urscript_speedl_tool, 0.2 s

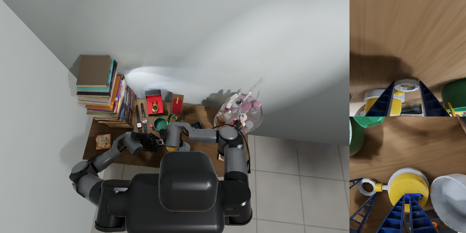R -1 1180 205, -2 100 0, 96 2 -28, 7. L -85 1222 231, 46 88 15, -31 0 95, 38. Camera 1239, 1 95 32, 100 -1 0

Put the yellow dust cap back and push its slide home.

speedl(in_tool([-0.003, 0.015, 0.000, 0.00, 0.00, 0.00]), a=5) # right
rq_move(255) # right
speedl(in_tool([0.000, 0.000, 0.000, 0.00, 0.00, 0.00]), a=5) # left
rq_move(188) # left
